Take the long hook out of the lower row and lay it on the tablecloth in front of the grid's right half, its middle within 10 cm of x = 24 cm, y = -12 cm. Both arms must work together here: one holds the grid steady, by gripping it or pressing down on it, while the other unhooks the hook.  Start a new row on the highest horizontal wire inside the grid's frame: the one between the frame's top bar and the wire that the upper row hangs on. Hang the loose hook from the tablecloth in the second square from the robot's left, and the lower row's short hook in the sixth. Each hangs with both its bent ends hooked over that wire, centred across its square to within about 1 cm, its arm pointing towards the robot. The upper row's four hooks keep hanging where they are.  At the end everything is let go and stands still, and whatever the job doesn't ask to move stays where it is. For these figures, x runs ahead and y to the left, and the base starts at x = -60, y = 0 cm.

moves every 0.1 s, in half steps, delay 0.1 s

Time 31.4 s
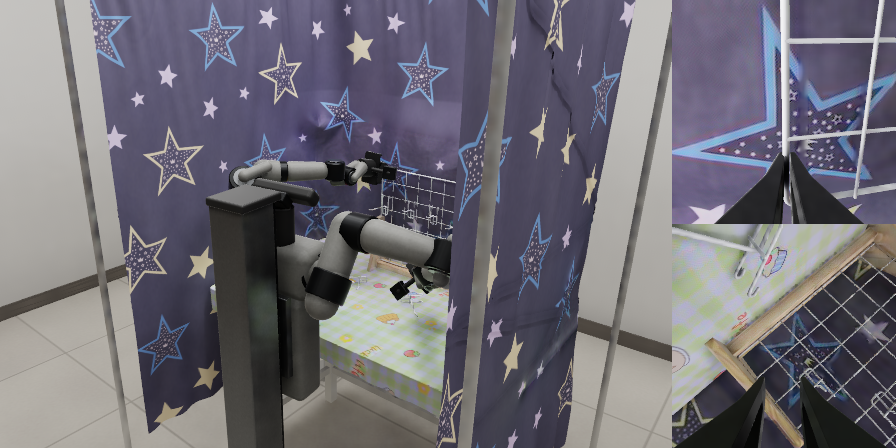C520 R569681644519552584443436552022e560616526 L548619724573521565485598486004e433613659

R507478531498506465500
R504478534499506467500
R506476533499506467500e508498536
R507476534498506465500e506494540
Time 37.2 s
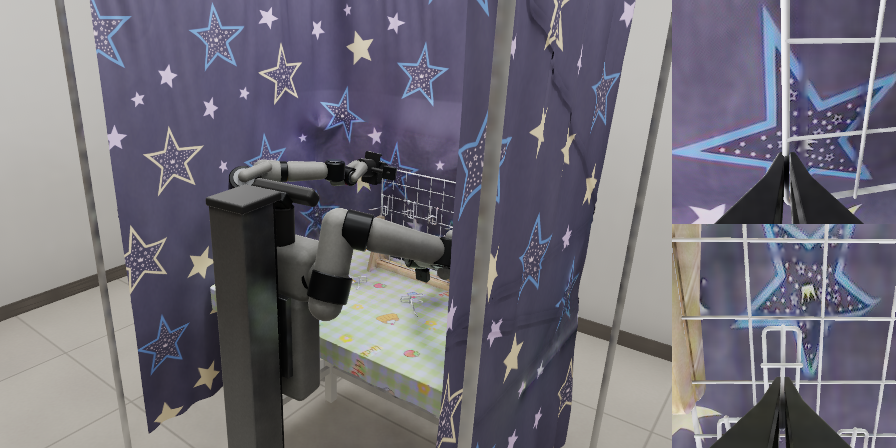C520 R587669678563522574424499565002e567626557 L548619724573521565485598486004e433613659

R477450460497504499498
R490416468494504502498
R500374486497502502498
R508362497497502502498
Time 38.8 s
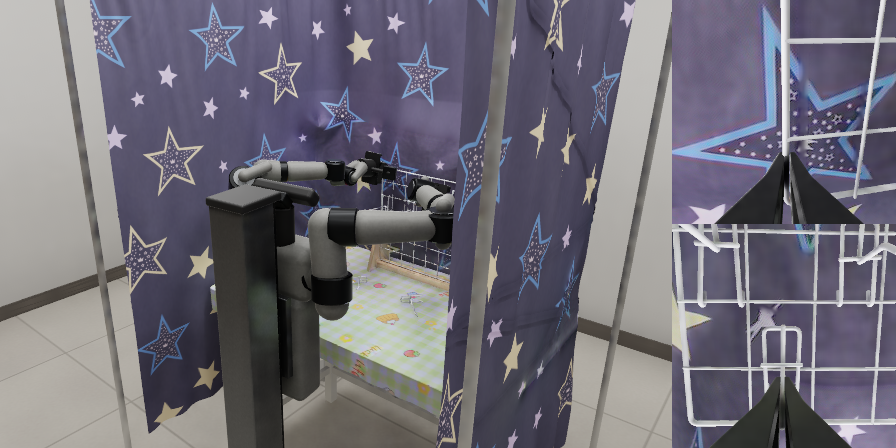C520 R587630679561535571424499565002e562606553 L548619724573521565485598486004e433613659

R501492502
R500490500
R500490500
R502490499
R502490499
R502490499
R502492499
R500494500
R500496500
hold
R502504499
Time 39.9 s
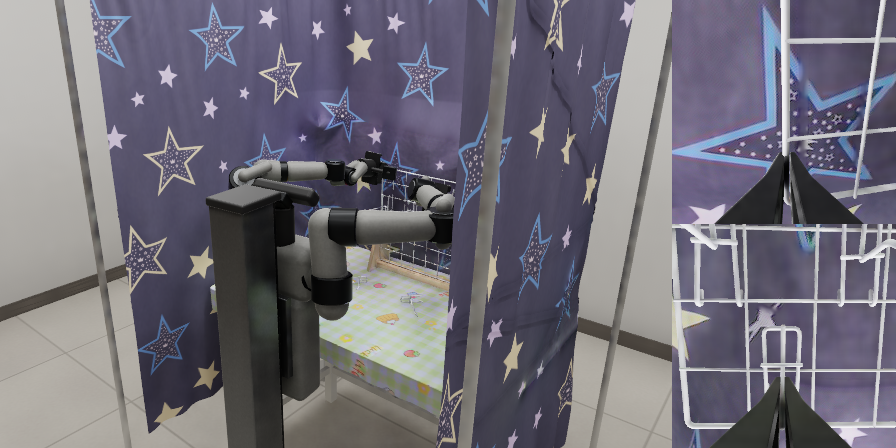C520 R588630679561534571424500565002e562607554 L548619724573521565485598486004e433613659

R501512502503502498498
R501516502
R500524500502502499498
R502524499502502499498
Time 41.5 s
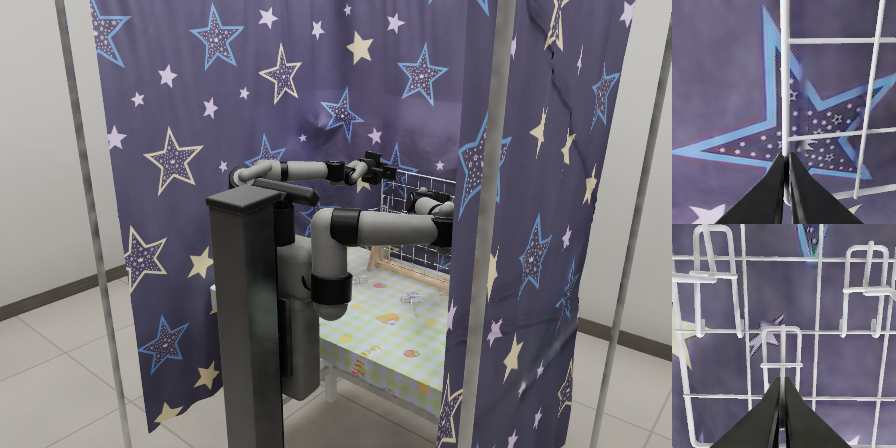C520 R588636680564528572425500567002e563610554 L548619724573521565485598486004e433613659

hold
R499500498502500499520 L500498500500500500525
R500500500502500499520 L500498500500500500525
R500500500500500500515 L500498500500500500519
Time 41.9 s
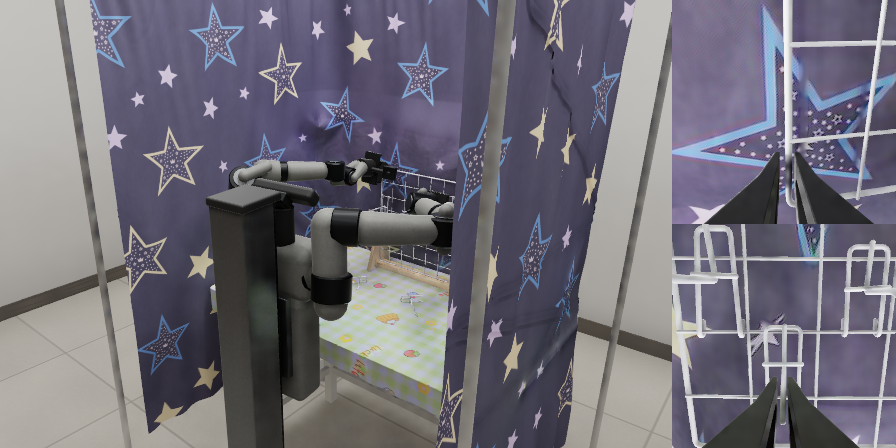C520 R588636680564528572426499567013e563610554 L548619724573521565485598486017e433613659

R502492499
R500492500
R500494500
R500496500
R480490478 L480492482
R462486456 L461486464
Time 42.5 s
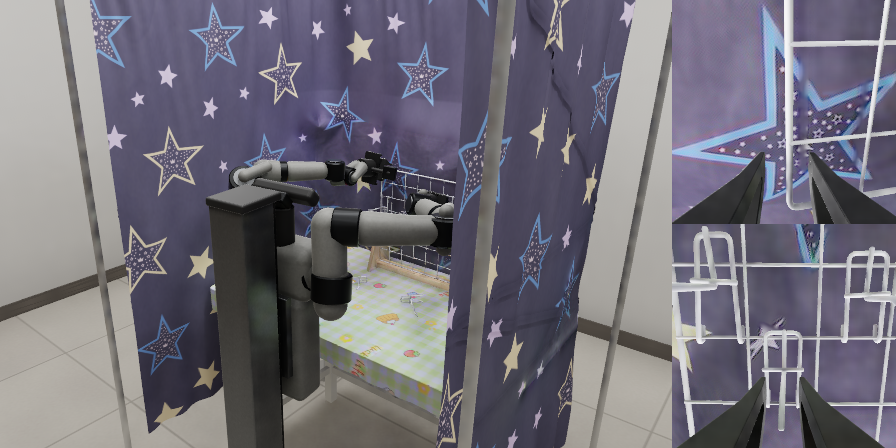C520 R587637679564528572426500567021e563610553 L547620724573521565484598486028e432613659

R466486455 L460480467
R468486457499504506500 L463470475508504504500
R455496453496506512500 L459478475511508512500
R450496456496504512500 L462480473509510513500
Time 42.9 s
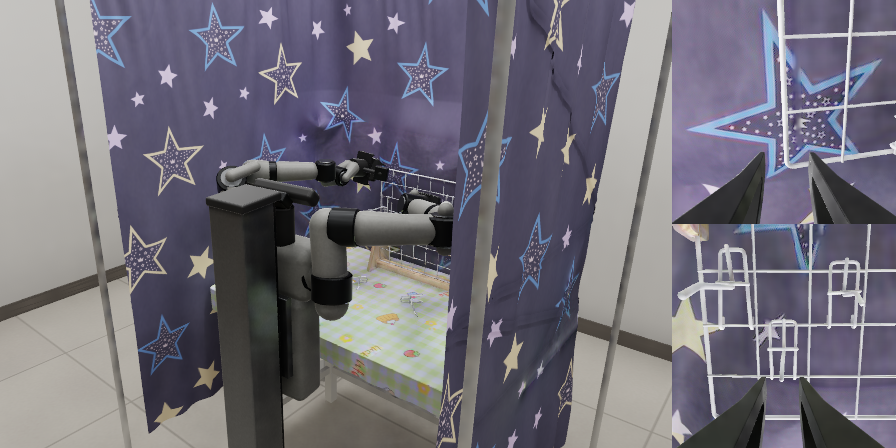C520 R579636671564531570426498567021e561607547 L540618718574521564481598489028e423613658

R452502463495508518500 L464482483513512515500
R448516463494512526500 L467484484516516520500
R457512476495506521500 L473488489510512515500
R461518486493506522500 L476484490513514515500
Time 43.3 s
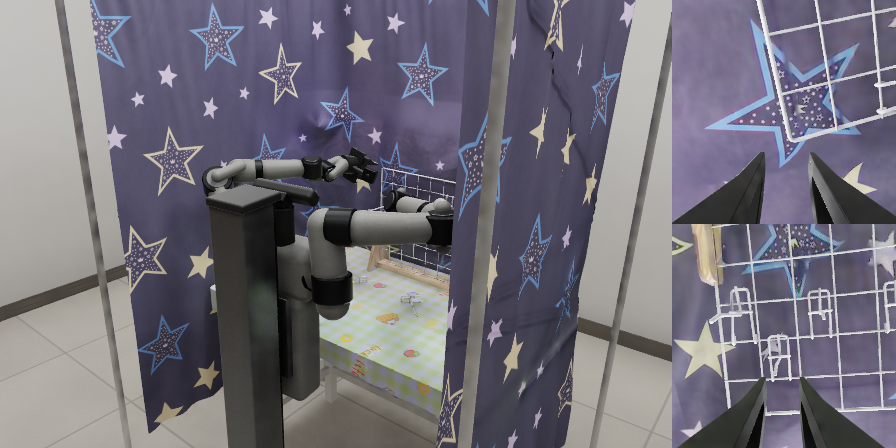C520 R568638664562543566430491571021e560604543 L534615714577525559469595500028e414612655

R459530487491512528500 L474488487519520524500
R447540500491512533500 L466488487520520525500
R443548515492510535500 L466482490520520525500
R452556526491510536500e507510556 L469484487520520525500
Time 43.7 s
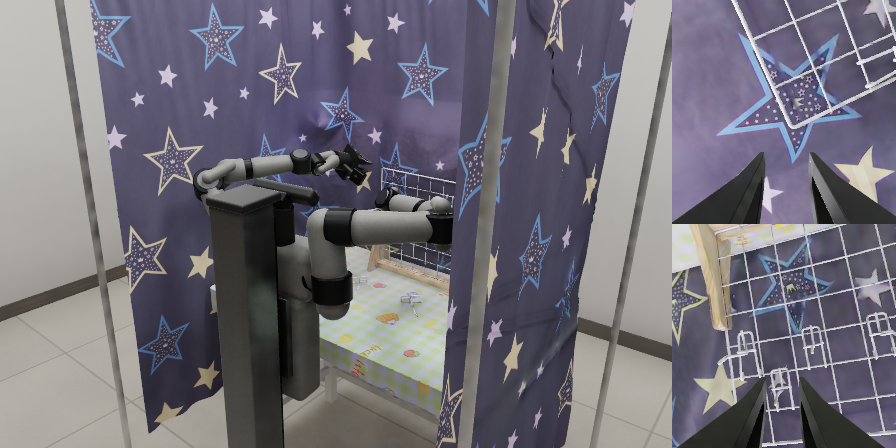C520 R560645662557559558440482578021e560605546 L528614711580531552455588517028e408613653

R461562527490512534500e507514559 L467482491519518524500
R475538520494508519500 L476482497512510514500
R470536521495506521500 L477482499512510514500
R465550524492508530500 L474490494516516520500
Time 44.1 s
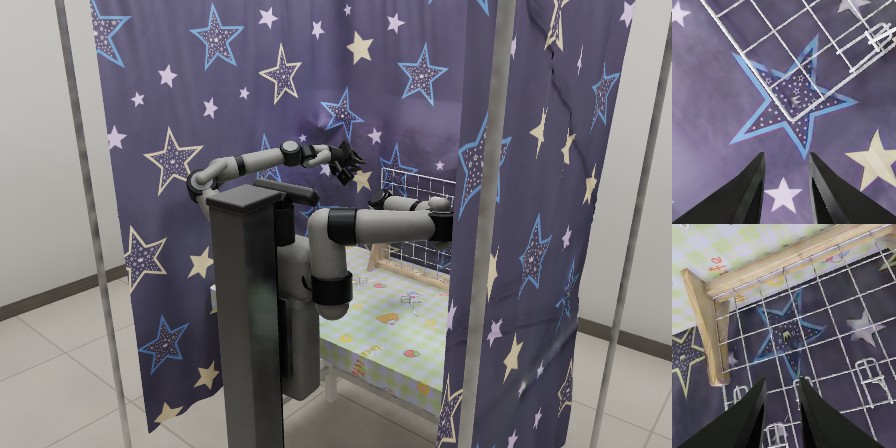C520 R553654666548572551449476583021e562608556 L523613709581537546446578532028e404613652

R475540520493506522500 L477486499512510514500
R472542519493506522500 L476482497512510514500
R468548524492510530500 L473488492518516522500
R475540520493508522500 L477486499513510515500
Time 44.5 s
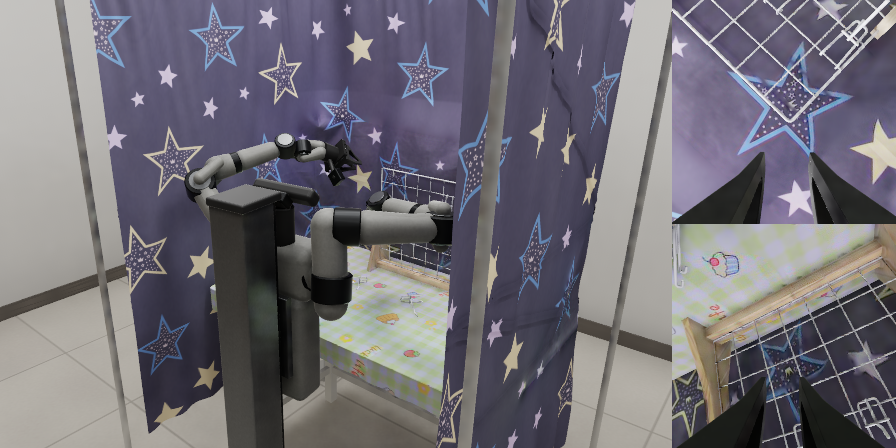C520 R547663671537581545458472586021e563613563 L519612707580544541440566545028e403612651

R471544518493508522500 L477484499512510514500
R465550524492510527500 L473490492516516520500
R472538519493506522500 L479488498512512514500
R471542518491506523500 L481484494512514514500
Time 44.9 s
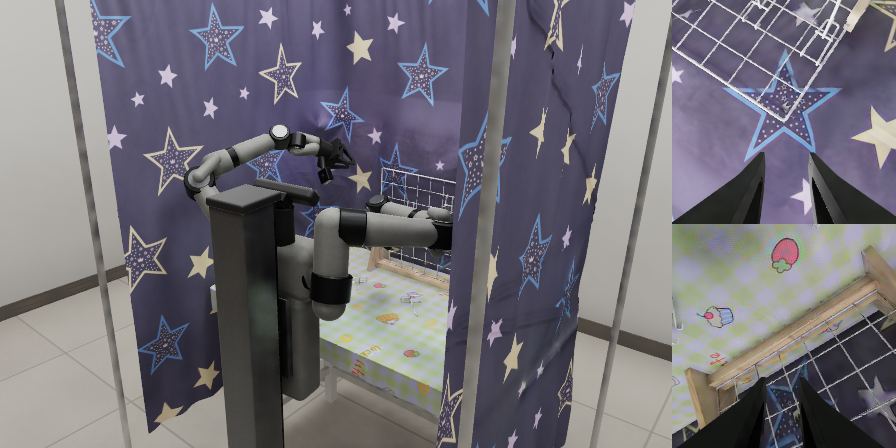C520 R542672675525589538469470590021e564619571 L514611706578550539437554557028e403611650

R467546526492510530500 L475488493516516520500
R473536521494508523500 L482486495513512515500
R468544517493508525500 L497488495506504505500
R467546523492510527500
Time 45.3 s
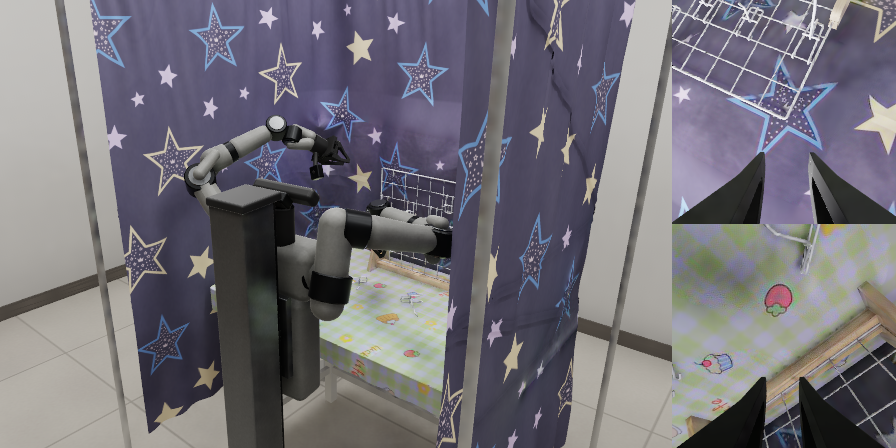C520 R536680679512594533479470593021e563627577 L510609705576554537438542566028e404608649

R473536521495508521500
R473532517495506521500
R476524521496508522500
R479524522495508521500
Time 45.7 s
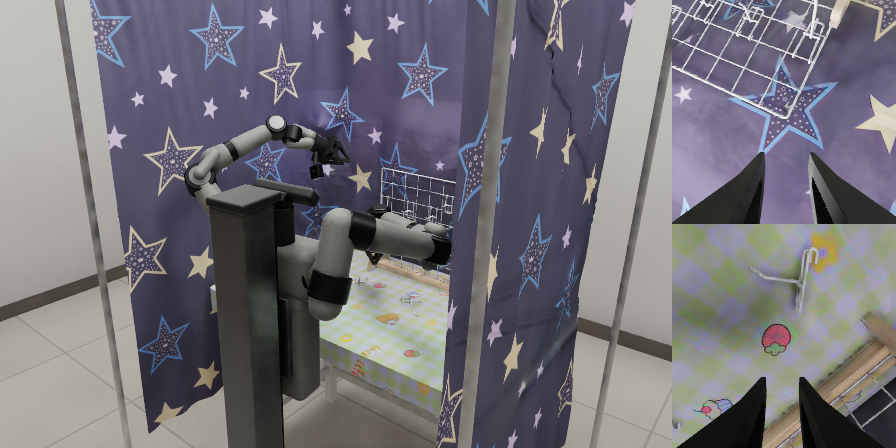C520 R532687682501596528487472595021e562632581 L510608705576554537438542566028e404608649

R482520512496504515500
R484512511497504514500
R487510514499504513500
R489512512498504511500
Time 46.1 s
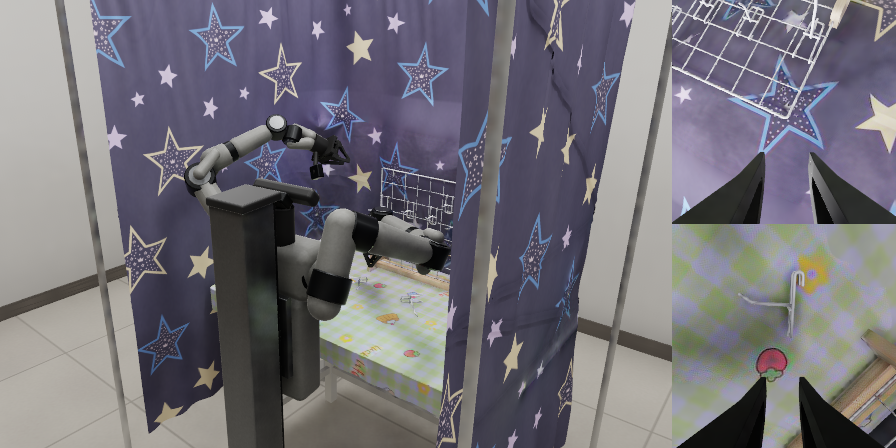C520 R529691685491596525495474597021e561638585 L510608705576554537438542566028e404608649

R488510511498504511500
R488506511498502511500
R488506511498502511500
R490508510498502511500
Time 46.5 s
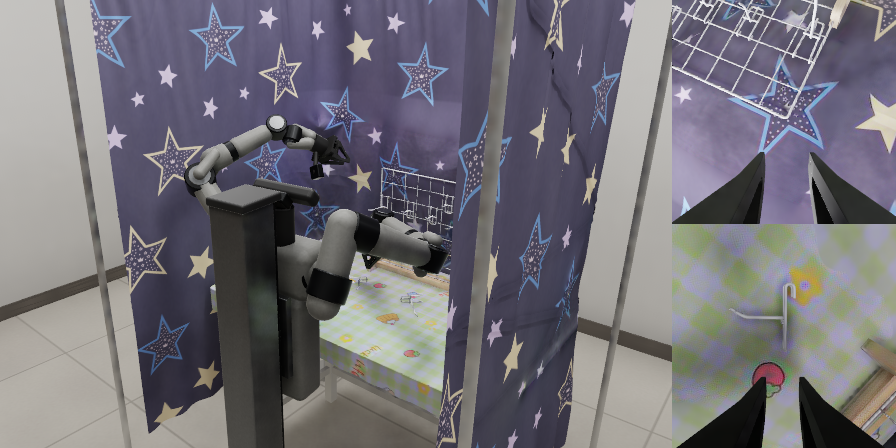C520 R527693687485596524499476597021e560640587 L510608705576554537438542566028e404608649

R492506506499502506500
R495502503
R495498503
hold
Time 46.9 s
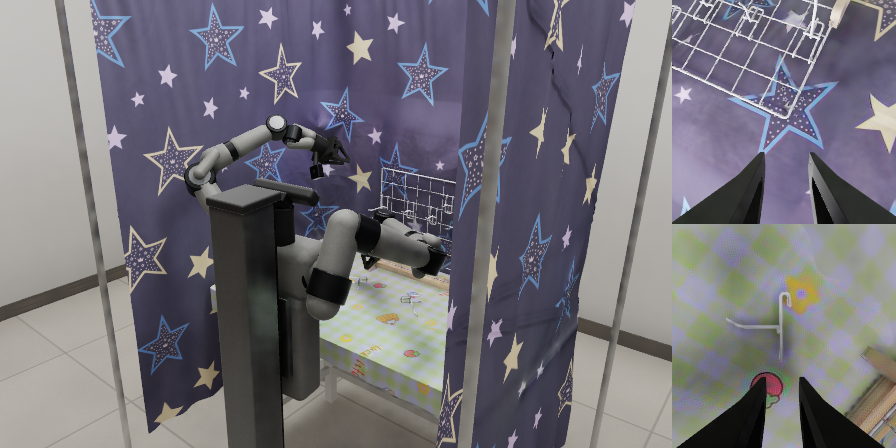C520 R526694688482596523501477597021e559642588 L510608705576554537438542566028e404608649

hold
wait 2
R498526504
R498554508
R493566507
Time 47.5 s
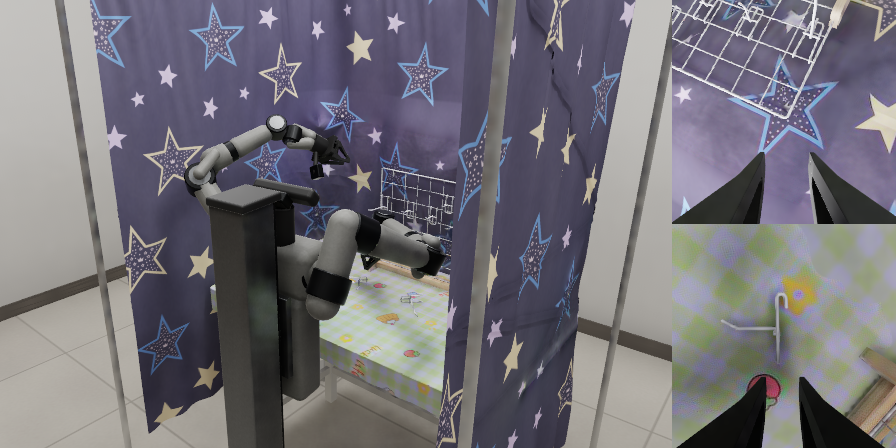C520 R526696689482596524501476597021e559643589 L510608705576554537438542566028e404608649

R490554507
R488536511
R488534511
R490522507500498500479
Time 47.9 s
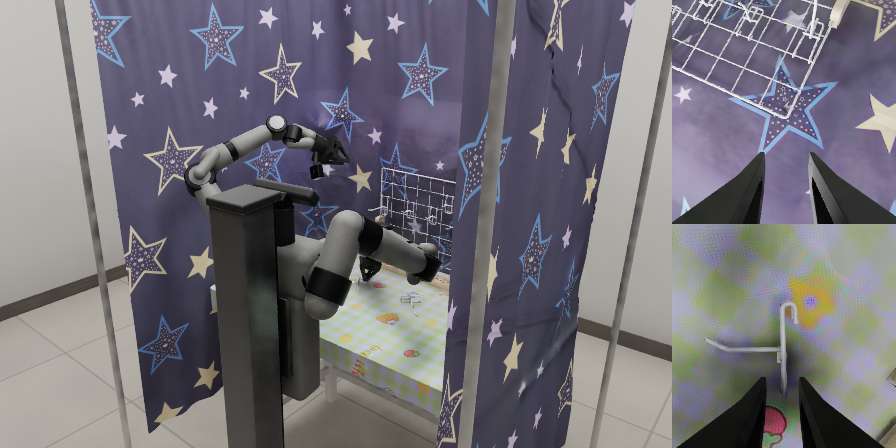C520 R525707690482596523502477597021e557648590 L510608705576554537438542566028e404608649

R494510502498498501479
R498498501500498500492
hold
hold
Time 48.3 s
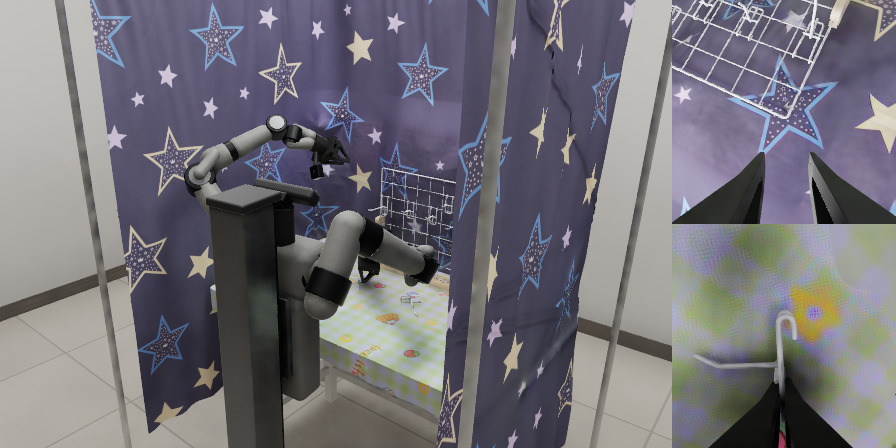C520 R524709691482596522502478597003e556649591 L510608705576554537438542566028e404608649

hold
R501468497
R500438493
R499418491
R505414494
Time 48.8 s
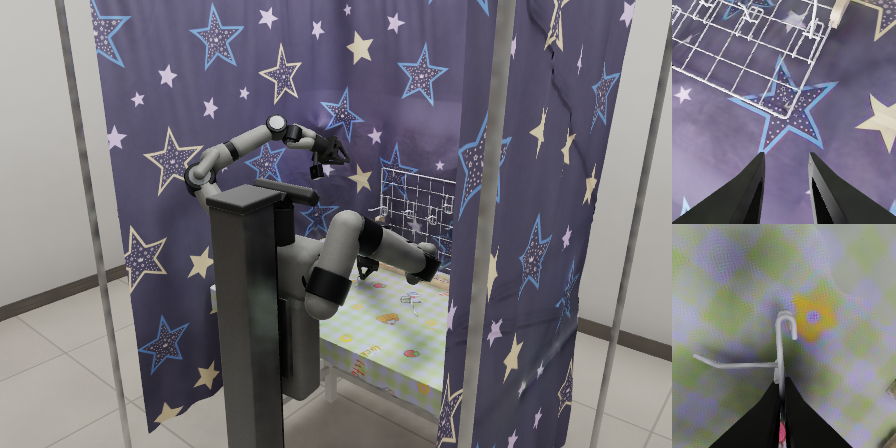C520 R523703690481596522500478598003e557647591 L510608705576554537438542566028e404608649

R505452494
R503482498
R501498497
R499500496
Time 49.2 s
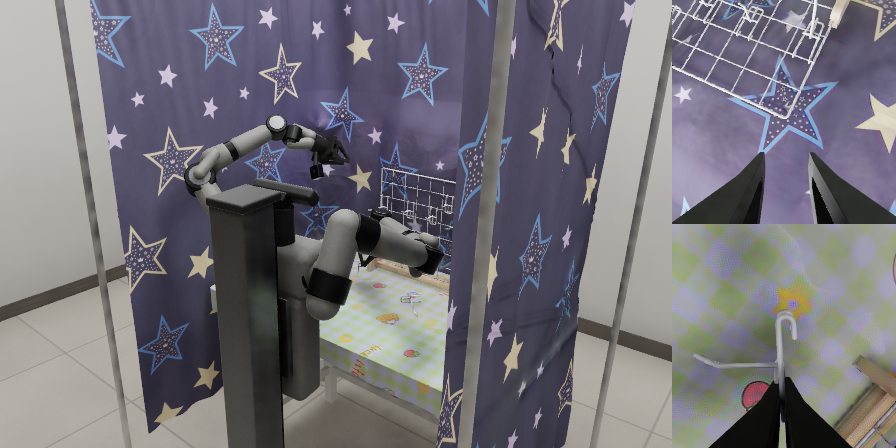C520 R524694690482596523500476597003e558642590 L510608705576554537438542566028e404608649

R499500496
R499500496
hold
hold
hold
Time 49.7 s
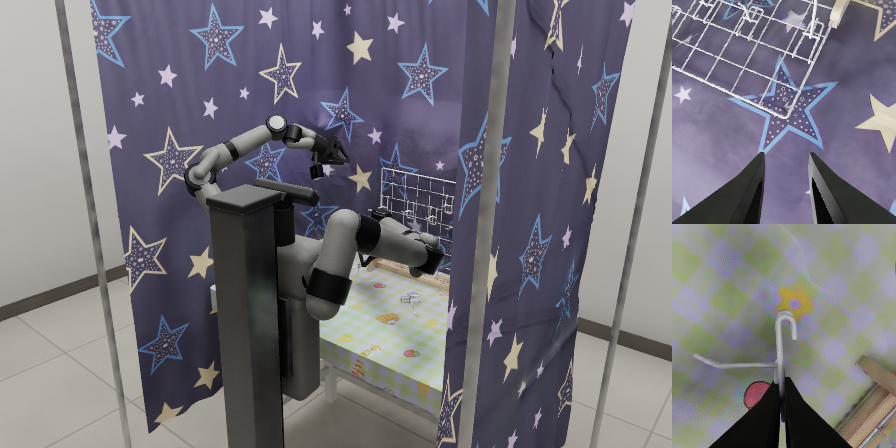C520 R524694689482596523501477597003e558642590 L510608705576554537438542566028e404608649

hold
R505482489497510514497 L506506484497498499500
R510464479495518525497 L513514467493496497500
R520456476494522526497 L519518450491496497500
R519458475492522527497 L518510451491496497500
R513460477493522529497 L518510451491496497500
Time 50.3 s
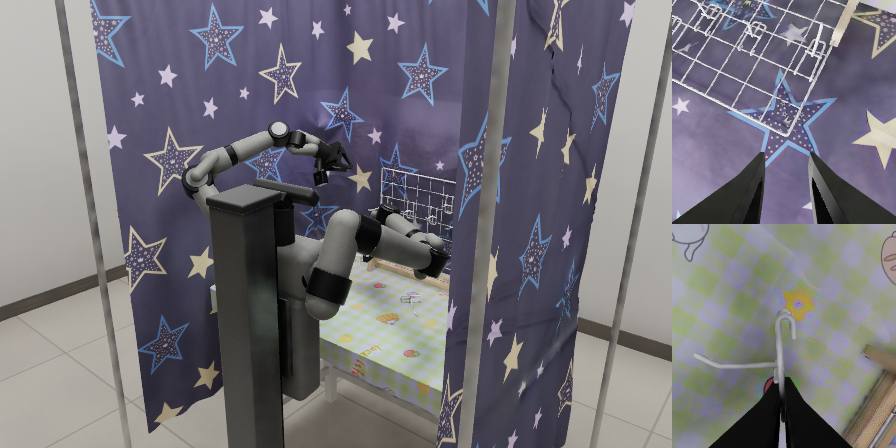C520 R525687685469592522516482597003e561642586 L513613700574556538435544562028e402610649

R516458477492522527497 L517510454492496496500
R516460474492522527497 L516512453492496496500
R516458477493522529497 L516512453492496496500
R517460479493522529497 L516514453492496498500
